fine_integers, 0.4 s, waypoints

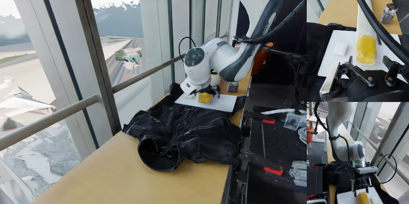R 564 -179 64, 8 -70 -71, -99 -12 1, 88. Camera 347 563 407, 55 -72 -44, -82 -56 -10
56374,-17866,6424,18818,-16528,7677,8791

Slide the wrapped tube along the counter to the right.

56675,-19034,5360,18814,-16581,7723,8819
